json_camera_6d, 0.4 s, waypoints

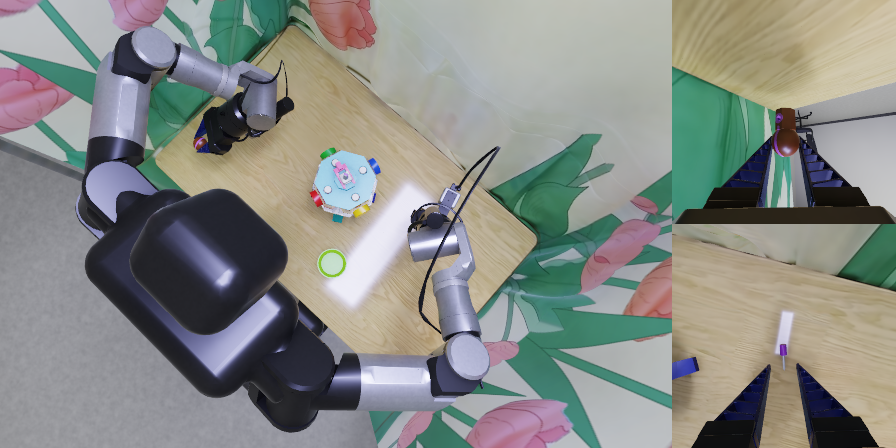R 265 -8 1186, 18 -23 96, 89 44 -6, 39. L -371 -216 1167, -69 25 68, 22 97 -12, 37. Camera 1235, 0 -13 -99
{"right": {"position": [0.265, -0.008, 1.186], "rotation": [0.408, -0.867, -0.286, 0.895, 0.442, -0.065], "gripper": 0.039}, "left": {"position": [-0.371, -0.216, 1.167], "rotation": [0.688, -0.065, 0.723, 0.222, 0.967, -0.124], "gripper": 0.037}}

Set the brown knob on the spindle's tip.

{"right": {"position": [0.265, -0.008, 1.186], "rotation": [0.407, -0.867, -0.286, 0.895, 0.441, -0.065], "gripper": 0.038}, "left": {"position": [-0.269, -0.196, 1.120], "rotation": [0.554, -0.348, 0.756, 0.621, 0.778, -0.098], "gripper": 0.000}}
